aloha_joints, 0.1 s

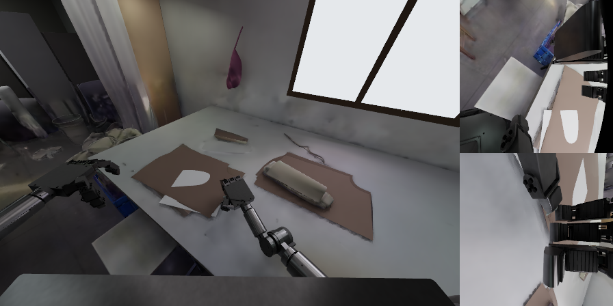R joints -93 121 -114 64 166 -25 -22, 502 9 52, 28 28 -92, -96 8 -27, 0, tips -61 -87 115, -60 -96 120, -32 -95 97, -6 -90 64. L joints -162 -4 -131 -140 -114 -74 60, 403 474 216, 2 -17 -99, 91 41 -5, 123, tips -61 49 146, -92 188 127, -70 213 122, -11 105 33. Torso joints 20. Base. Camera 52 -1 669, 79 0 -61, 1 -100 1
[-2.831, -0.072, -2.293, -2.440, -1.998, -1.289, 1.052, 0.95, -0.061, 0.049, 0.146, -0.092, 0.188, 0.127, -0.070, 0.213, 0.122, -0.011, 0.105, 0.033, -1.629, 2.112, -1.986, 1.115, 2.894, -0.441, -0.392, 0.00, -0.061, -0.087, 0.115, -0.060, -0.096, 0.120, -0.032, -0.095, 0.097, -0.006, -0.090, 0.064, 0.020, 0.000, 0.000, 0.000]

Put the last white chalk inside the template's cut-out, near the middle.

[-2.831, -0.072, -2.293, -2.440, -1.997, -1.289, 1.052, 0.96, -0.060, 0.050, 0.146, -0.093, 0.189, 0.127, -0.070, 0.213, 0.122, -0.011, 0.105, 0.033, -1.629, 2.112, -1.986, 1.115, 2.894, -0.441, -0.392, 0.00, -0.061, -0.087, 0.115, -0.061, -0.096, 0.121, -0.032, -0.095, 0.097, -0.006, -0.090, 0.064, 0.020, 0.008, 0.006, 0.013]
